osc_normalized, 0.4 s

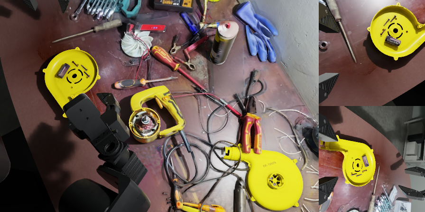R 222 -8 126, -13 76 -64, 98 17 1, 70. L 253 317 126, -10 -14 -99, -82 57 0, 79. Camera 275 -280 778, 15 27 -95, 87 -49 0

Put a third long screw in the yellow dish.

done
